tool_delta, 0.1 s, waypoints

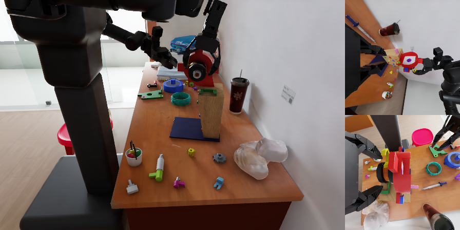R 93 267 764, -24 97 5, 96 25 -15, 85. L 1 309 1003, 57 27 -78, -81 2 -58, 20. Camera 552, 0 51 86, 100 1 0

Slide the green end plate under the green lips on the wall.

R469490482493514505499 L460485471491478509494
